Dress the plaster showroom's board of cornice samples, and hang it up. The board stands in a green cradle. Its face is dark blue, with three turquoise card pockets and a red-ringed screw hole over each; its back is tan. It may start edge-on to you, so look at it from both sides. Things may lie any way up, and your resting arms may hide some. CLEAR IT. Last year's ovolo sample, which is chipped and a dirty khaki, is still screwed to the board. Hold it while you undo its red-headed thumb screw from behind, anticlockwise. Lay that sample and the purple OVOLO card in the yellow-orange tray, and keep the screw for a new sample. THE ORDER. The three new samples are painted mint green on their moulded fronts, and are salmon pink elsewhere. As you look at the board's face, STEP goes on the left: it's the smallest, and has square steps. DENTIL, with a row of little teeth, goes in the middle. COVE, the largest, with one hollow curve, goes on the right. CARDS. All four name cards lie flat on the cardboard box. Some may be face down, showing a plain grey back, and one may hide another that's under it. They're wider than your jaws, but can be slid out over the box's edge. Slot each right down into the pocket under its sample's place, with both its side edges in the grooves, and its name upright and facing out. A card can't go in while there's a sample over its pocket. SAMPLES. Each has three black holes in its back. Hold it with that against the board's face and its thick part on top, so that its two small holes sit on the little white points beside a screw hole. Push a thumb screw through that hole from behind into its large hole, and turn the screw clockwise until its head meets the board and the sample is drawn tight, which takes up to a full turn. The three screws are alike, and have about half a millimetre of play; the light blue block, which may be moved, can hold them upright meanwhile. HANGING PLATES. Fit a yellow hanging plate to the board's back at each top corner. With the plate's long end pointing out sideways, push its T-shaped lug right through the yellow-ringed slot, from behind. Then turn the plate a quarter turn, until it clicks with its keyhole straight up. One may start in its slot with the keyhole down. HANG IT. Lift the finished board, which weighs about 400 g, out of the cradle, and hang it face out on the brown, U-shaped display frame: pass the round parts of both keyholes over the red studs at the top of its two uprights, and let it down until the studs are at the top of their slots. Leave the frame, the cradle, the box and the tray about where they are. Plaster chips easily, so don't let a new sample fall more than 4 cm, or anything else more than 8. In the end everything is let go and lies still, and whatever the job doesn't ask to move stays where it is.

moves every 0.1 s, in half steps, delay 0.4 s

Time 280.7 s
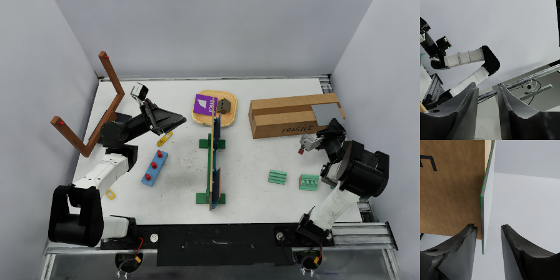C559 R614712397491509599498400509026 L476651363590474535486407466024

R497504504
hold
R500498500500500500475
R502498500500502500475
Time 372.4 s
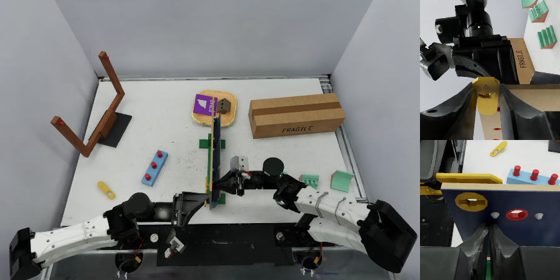C559 R496696326400509503503501600000 L494687310600502500498600501026

L508500500
L500500500
L500500500
L498500500
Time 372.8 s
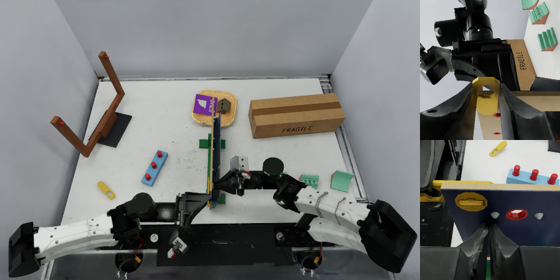C559 R497696326400509503503501600000 L496687310600502500498600501026

L496500499
L494500497
L493500497
L493502497
L494504499
L496504497
L496502497
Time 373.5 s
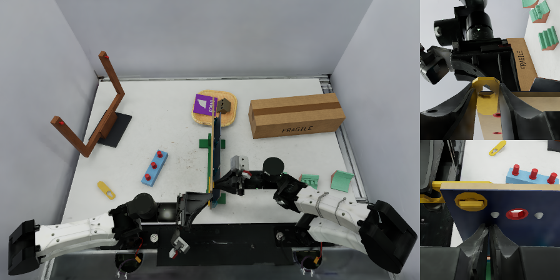C559 R497696326400509504504501600000 L496687310600502501498600501026

L496502497
L496504499
L498504498
L498506498
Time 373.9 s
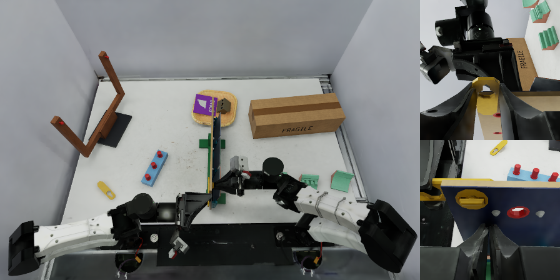C559 R497696326400509503503501600000 L496687310600502501498600501026

L500506500
L500506500
L500506500
L500506500
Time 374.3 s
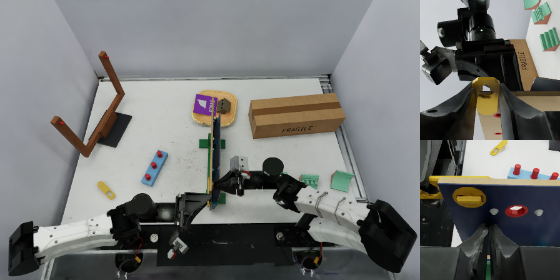C559 R497696326400509503503501600000 L495686309600501500499600502026

L500504502
hold
hold
hold
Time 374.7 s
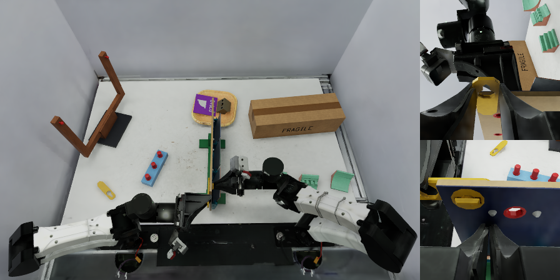C559 R497696326400509503503501600000 L495687309600501499499600501026

L502504502477498504490
L502506498454502507490
L502496498442502507490
L502492498435502508490
L502490498435502510490
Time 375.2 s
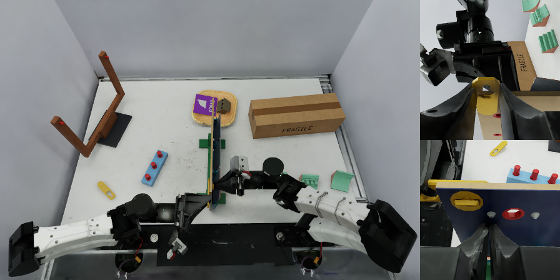C559 R496696326400509503503501600000 L495687309600501499499600501026

L502490498435504510490
L502488498433504510490
L502486498433504510490
L504486499433506508490
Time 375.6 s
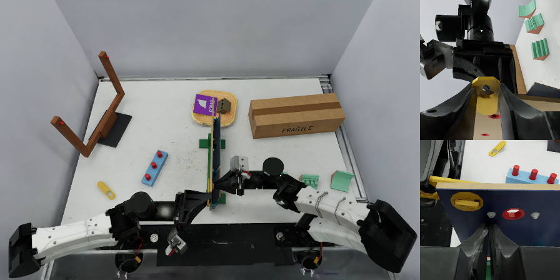C559 R496696326400509504504501600000 L496685310600500499500598481026

L504484499435506508490
L502484498435506508490
L502484498435506508490
L502484498436506506490
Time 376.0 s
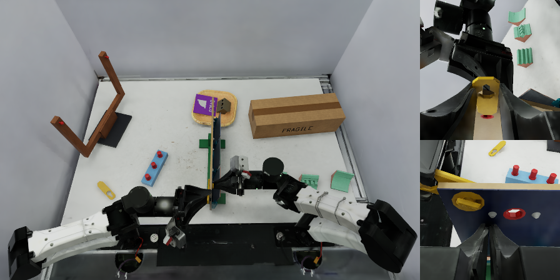C559 R496696326400509504504501600000 L496682311600500500500590456026

L502482498436506506490
L504482501438506504490
L504482501436508504490
L504482503438508504490
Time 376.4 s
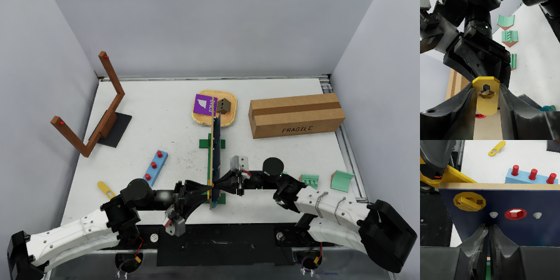C559 R496696326400509504504500600000 L496679314600501500499574433026

L503482505438506504490
L503482505438506502490
L503482507438506502490
L502482509438506502490
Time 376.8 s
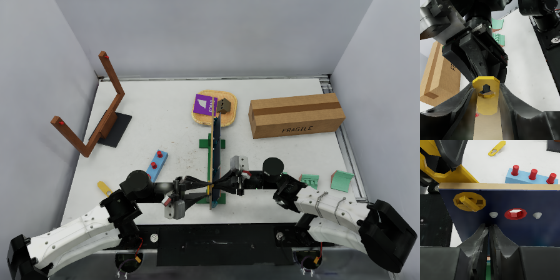C559 R496696326400509504504500600000 L496677316600502500499554416026

L502482509438506502490
L503486515444502504490
L502490521453498503490
L503490515467498502490
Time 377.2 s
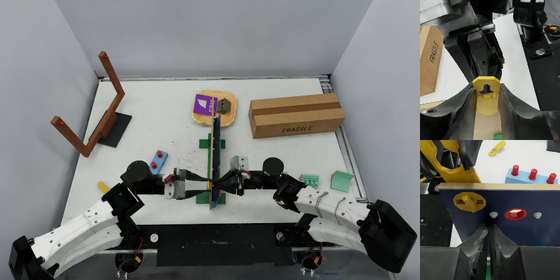C559 R496696326400509504504500600000 L496676319600503499498530405026

L502490509479500502490
L501490504487500502515
L502490502491500502515
L502490502494500501514
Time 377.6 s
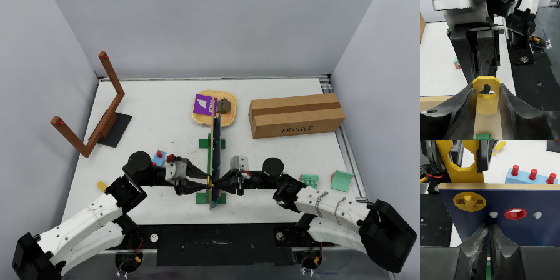C559 R496696326400509504504500600000 L496675322600503498497506400026

L502490502
L500492502
L500496500
hold
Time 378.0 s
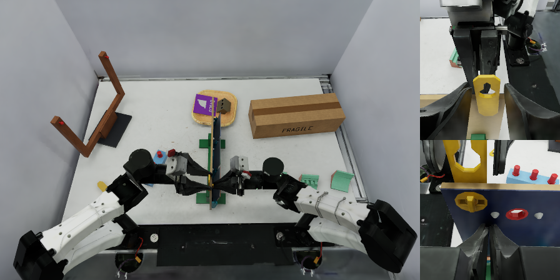C559 R496696326400509503503501600000 L496676323600504498498500400039

L499510494495502505500
L498512489495506505500
L486510489497506504500
L473506491
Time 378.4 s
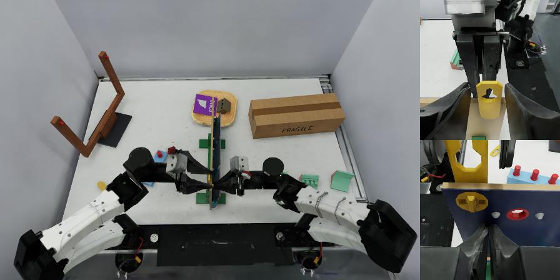C559 R496696326400509503503501600000 L497674324600503498498499400040

L462502497504502501500
L460498498506500499500
L473506493
L486514489
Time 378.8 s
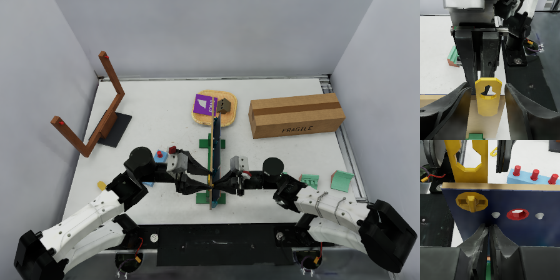C559 R496696326400509503503501600000 L496675324600505498498497400040

L496520487499506504500
L498522489499506504500
L499522494
L499520494
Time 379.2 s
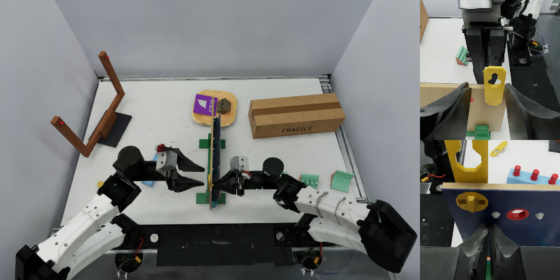C559 R496696326400509503503501600000 L490672325600502501501500400040

L499520496
L499518496
L498516498
L500508500
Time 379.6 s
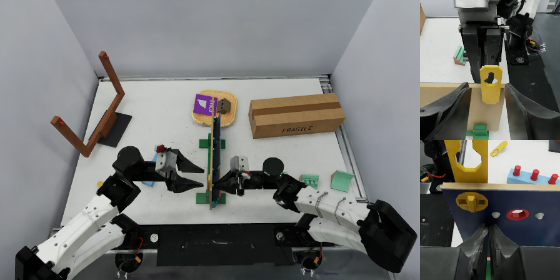C559 R496696326400509503503501600000 L490672324600503499499499400040

hold
hold
hold
L479504504496496501500
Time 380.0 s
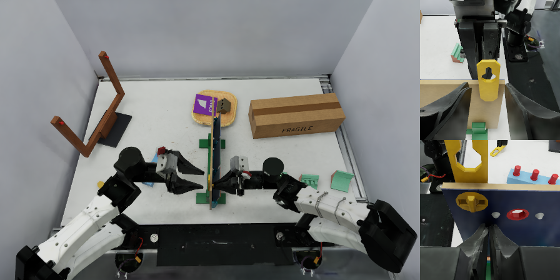C559 R496696326400509503503501600000 L490674323600504498498499400040

L458510508491492504500
L447524535478472510516
L447534553467458514516
L438548578454438518512
L425556606445420522500
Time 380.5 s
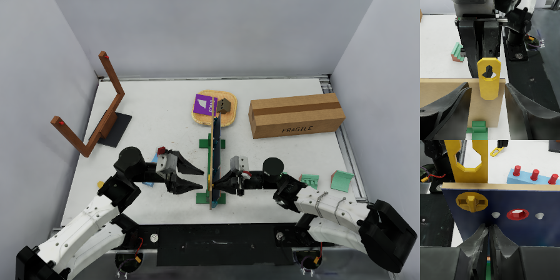C559 R496696326400509503503501600000 L489675324600504499499499400040

L401558613441404523500
L387552609441400521500
L370548591443396520500
L359546577445396520500
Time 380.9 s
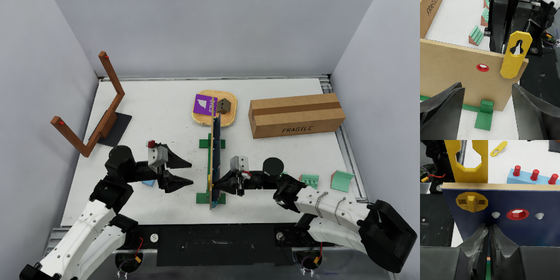C559 R496696326400509503503501600000 L480679333597511520521488403055

L349546556447394520500
L341546541450394519500
L336556515450396519500
L334564497450396519500
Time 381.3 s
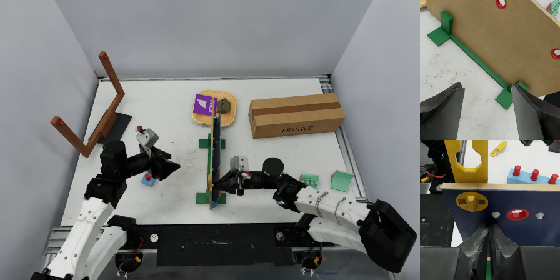C559 R496696326400509503503501600000 L463690348576533556565469431056

L339566471450398519500
L342566453451400521500
L348560430451400523500
L354558413451400523500
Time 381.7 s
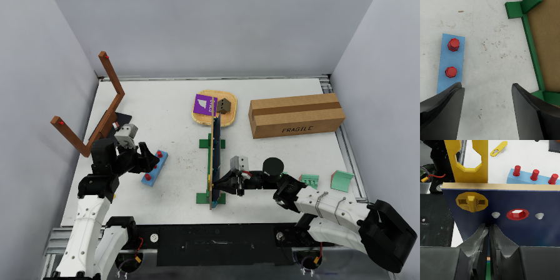C559 R496696326400509503503501600000 L439700354537557574592466481056

L366552405455406522500
L376546403459412521500
L404550414464430516500
L428556427468446510500
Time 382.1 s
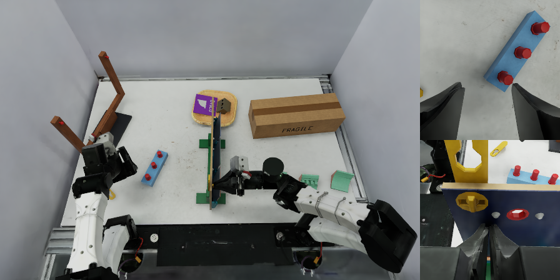C559 R496696326400509503503501600000 L416711347496577564591477533056

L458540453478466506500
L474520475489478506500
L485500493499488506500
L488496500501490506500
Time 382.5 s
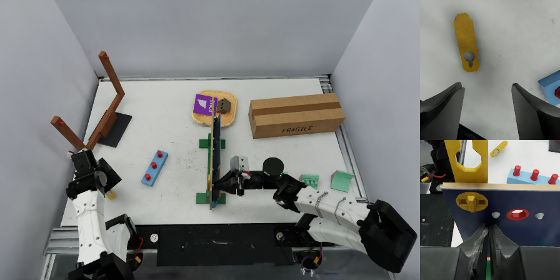C559 R496696326400509503503501600000 L399719334469586541572494569056

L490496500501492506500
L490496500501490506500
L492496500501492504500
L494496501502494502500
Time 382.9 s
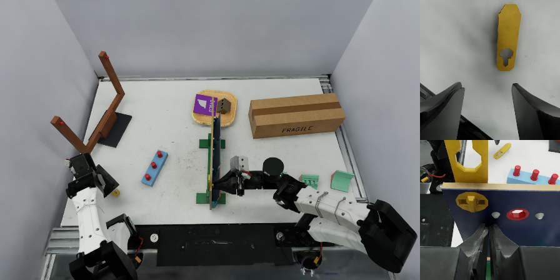C559 R496696326400509503503501600000 L397723329466589530566500575056

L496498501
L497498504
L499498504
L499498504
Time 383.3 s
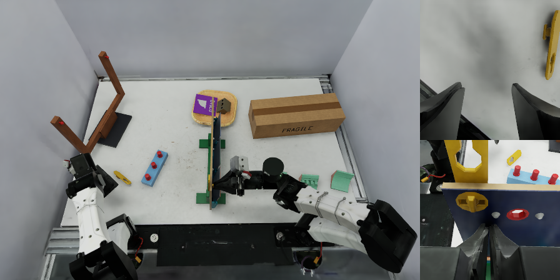C559 R496696326400509503503501600000 L396723329463589528563501577056

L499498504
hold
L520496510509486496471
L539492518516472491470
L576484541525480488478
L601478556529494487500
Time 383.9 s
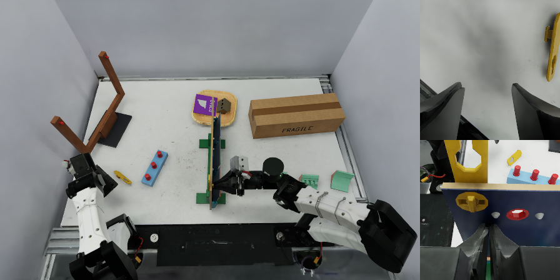C559 R496696326400509503503501600000 L395723329463588528563501578056

L589492544519500487500
L562508526510498490500
L522510510503490494500
L506508503500490498500
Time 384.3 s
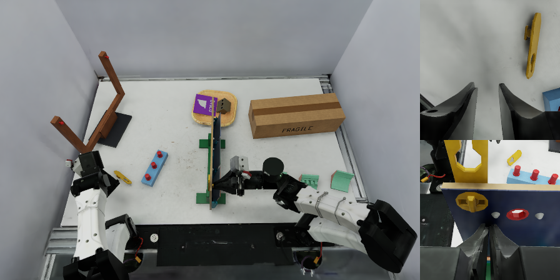C559 R496696326400509503503501600000 L402722334464586535560493580026

L502508500
L501506496
L501506496
L501506496
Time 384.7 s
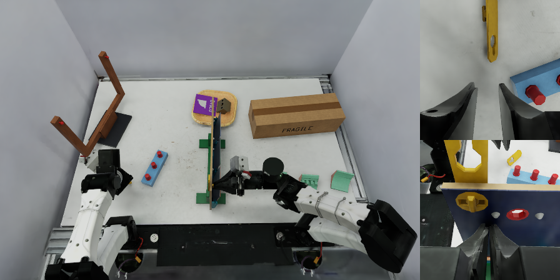C559 R496696326400509503503501600000 L412721339469585542561484578026

L499506496
L499506496
L499504496
hold
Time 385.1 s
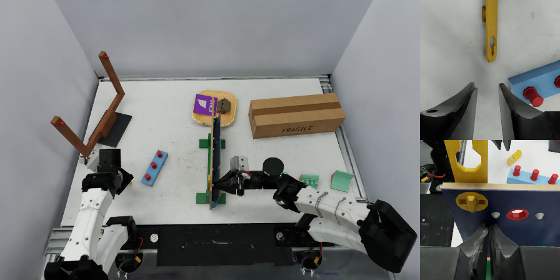C559 R496696326400509503503501600000 L412722339468585542559483579026

hold
hold
L500510520509506494500
L502520541521512488500
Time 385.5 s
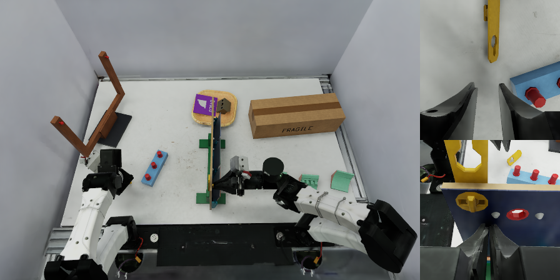C559 R496696326400509503503501600000 L412722338468586541559484579026

L494536544521510486500
L488536540521506488500
L491520535518506491500
L495514536515508495500
L497510536513510496500
L498510534511508498500
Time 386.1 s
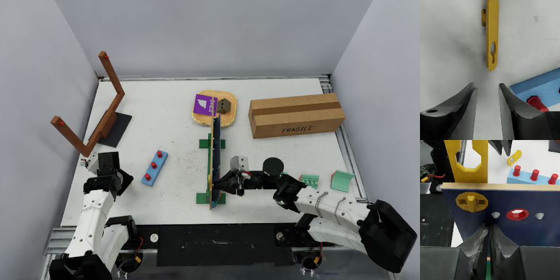C559 R496696326400509503503501600000 L411728340471585544558479579026

L497510526507508497500
L499508518505506497500
L497508514503506496500
L500512508
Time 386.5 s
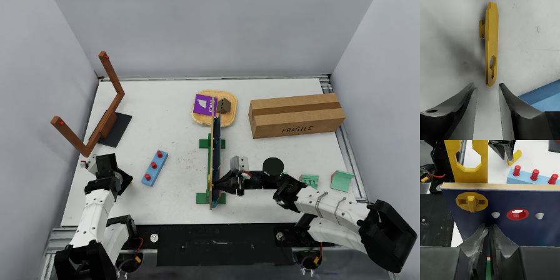C559 R496696326400509503503501600000 L410732343473584547558475578026

L501514506500504498500
L501512506
L500504508
L501504504
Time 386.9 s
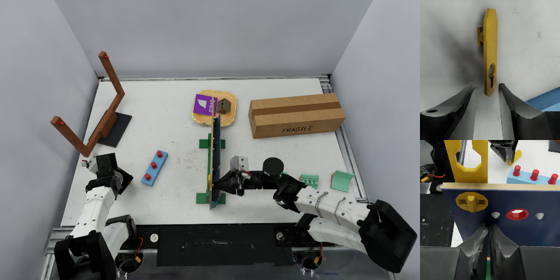C559 R496696326400509503503501600000 L409735344474585546558475578026

L502504500
L502504498
L502504498
L502504498
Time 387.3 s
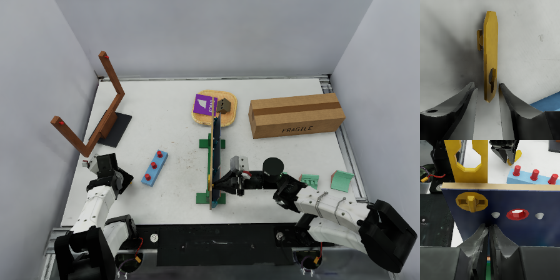C559 R496696326400509503503501600000 L409736345474585547558475578026

L502504498496504497474
L503504496496502497474
L504502499498502498484
L500504488
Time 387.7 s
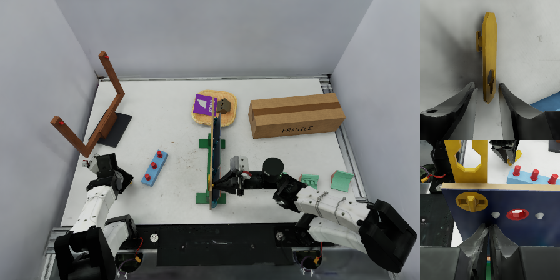C559 R496696326400509503503501600000 L409736346474584547558475577026

L500504488494500499500
L500504488
L500504490
L500504490
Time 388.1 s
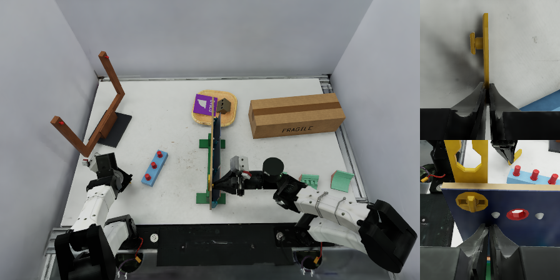C559 R496696326400509503503501600000 L409736347476584549559473576004

L502504492
L501502494
L499502494
L499502494
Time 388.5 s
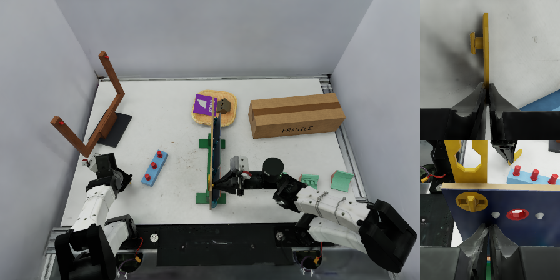C559 R496696326400509503503501600000 L409736347476584549559473576004

L499502494
L501502494
L501502494
L501502494
L501502496
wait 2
R532510494493498495500 L500466500500504502496
R563520488487496491500 L500428502501508504496
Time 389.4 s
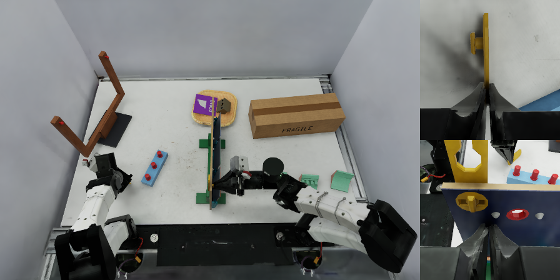C559 R496696326400509503503501600000 L409736346476584548559473576004

R565510502476500487540 L512416525508526512496
R548502513467502483540 L521410561523544517496
R523474537455504481540 L540408599536566523496
R512434563450508484518 L560400622546584527496
R512400584452514487514 L578384637556594529496
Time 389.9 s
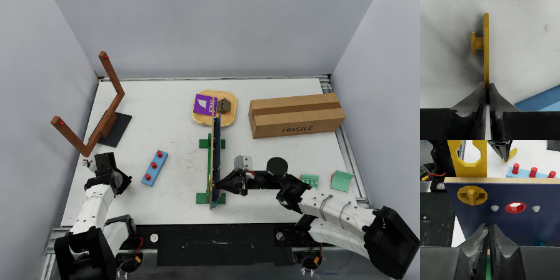C559 R501695327401509505505501600004 L410734343478588543561479576005

R514396584449516488507 L585368649564596529496
R516404574445516487500 L598356649572598528496
R519412573442516485500 L609348645574598527496
R521416573438518484500 L621342633581598526496
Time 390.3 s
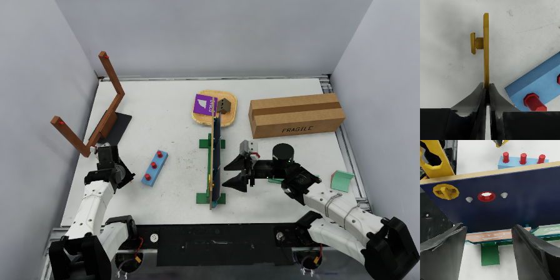C559 R505689335402517510513516598052 L415727347484585550583484554004

R521414571438518484500 L631332625583596526496
R517402581447518490500 L639324612587594525496
R515392592456520494500 L647314602590592521496
R499416577468514496500 L654308587594590518496
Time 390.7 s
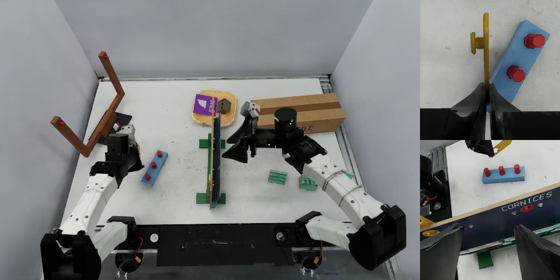C559 R507672352405524518525532591056 L427716361502575566599491507004

R487444555476508497500 L657302571595588516496
R490482520478504498500 L661298553597584513496
R495498503482502499500 L663290540600582509496
R499498494488500500500 L661292519597576502496
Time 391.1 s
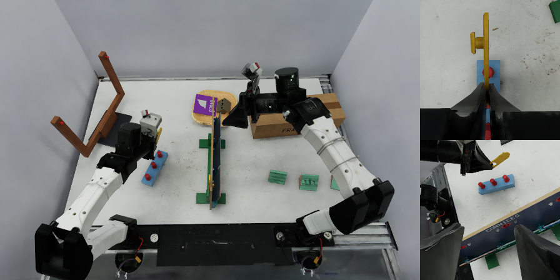C559 R507654369408531523536546581056 L445703371525561575592509461004

R499492494494500501500 L658292504594572498496
R499490496 L637310496583560492496
R499488496 L615324494572550485496
R498488498 L578354499557532480496
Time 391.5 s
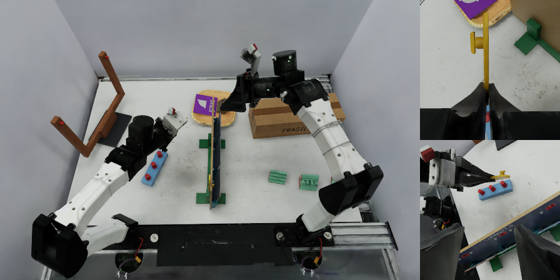C559 R507651375409534523539551576056 L463690375547547575570531436004

R498490498 L553374500545522478496
L538386501537514477496
L535392501534512474496
L535392501532512473496
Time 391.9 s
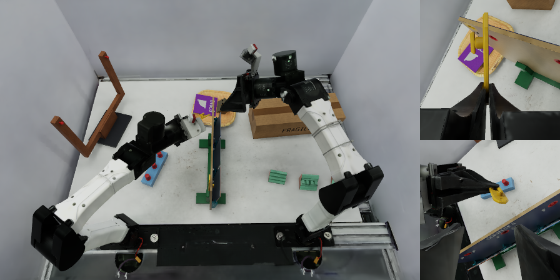C559 R507650374409535523539553575056 L482675374568532566544554429004

L535392501530512473496
L530398502527510475496
L522416504525506478496
L513440505519502483496
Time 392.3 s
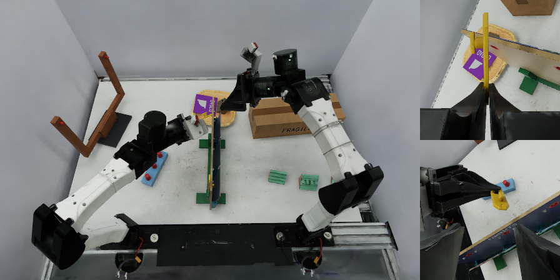C559 R507649374409534523539554575056 L484673374570530565541558430004

L506460503513500486496
L502470502510500490496
L500478502505498493496
L498488502503498494496
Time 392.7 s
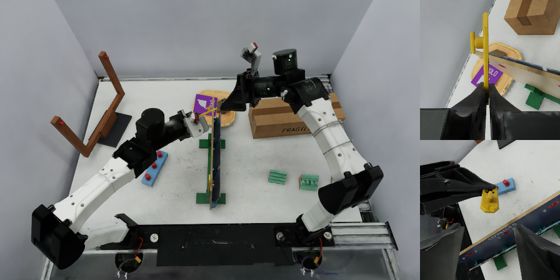C559 R507650374409535523539554575056 L487665374575520563541561432004

L496498501
L496504501
L496508501
L496512501
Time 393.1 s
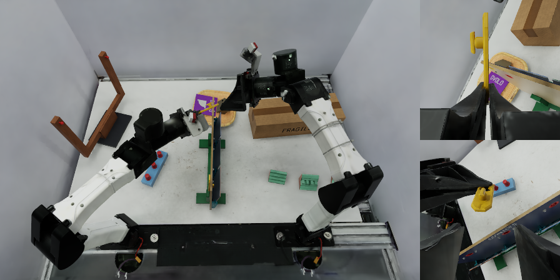C559 R507650374409534523539554575056 L488660374576514564543562435004

L496514501
L498514502
L498512502
L498512502
